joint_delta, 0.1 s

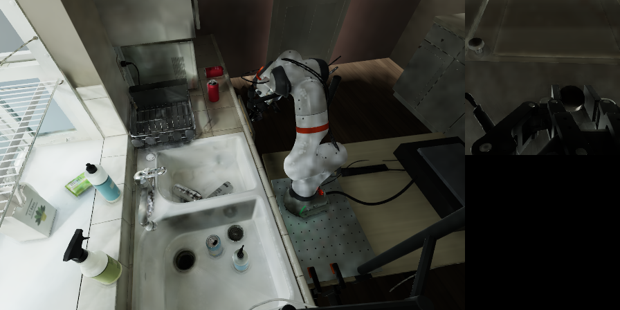R joints -78 34 -10 -112 55 129 -134, 124 -586 -128, 54 3 -84, -7 100 -1, 30. Camera 398 486 900, -9 -61 -78, -99 15 0

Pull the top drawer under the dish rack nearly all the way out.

R478506449515427490495470
